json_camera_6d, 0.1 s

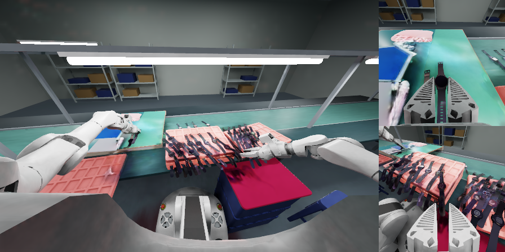R 366 181 709, -46 29 84, 76 -36 54, 37. L -456 56 920, -10 25 96, 99 -8 13, 41. Base. Camera 669, 1 -84 -55
{"right": {"position": [0.366, 0.181, 0.709], "rotation": [-0.462, -0.885, 0.058, 0.759, -0.361, 0.542], "gripper": 0.037}, "left": {"position": [-0.456, 0.056, 0.920], "rotation": [-0.113, -0.964, 0.241, 0.989, -0.084, 0.126], "gripper": 0.041}, "base": [0.000, 0.000, 0.000]}

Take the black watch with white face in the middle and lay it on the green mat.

{"right": {"position": [0.365, 0.182, 0.709], "rotation": [-0.458, -0.887, 0.060, 0.760, -0.356, 0.543], "gripper": 0.040}, "left": {"position": [-0.457, 0.058, 0.920], "rotation": [-0.112, -0.963, 0.243, 0.988, -0.082, 0.129], "gripper": 0.030}, "base": [0.000, 0.000, 0.000]}
